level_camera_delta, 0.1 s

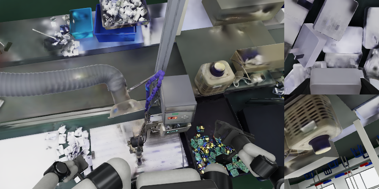R 330 701 206, -4 64 76, -89 -37 26, 89. L -306 973 82, -6 99 9, -76 1 -65, 37. Camera 1063, 0 90 44, 100 0 0

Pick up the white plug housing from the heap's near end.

L509502512493490483463
